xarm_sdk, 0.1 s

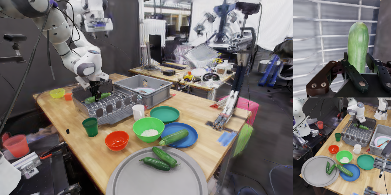R 459 465 73, -8 30 -95, -11 95 30, 45. Camera 238 -521 502, 50 75 -43, 81 -58 -5
arm.set_servo_cartesian([459.1, 465.4, 73.1, 162.4, -2.3, -172.6])
arm.set_gripper_position(435)

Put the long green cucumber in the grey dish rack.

arm.set_servo_cartesian([459.8, 464.7, 72.4, 162.4, -2.3, -172.6])
arm.set_gripper_position(486)
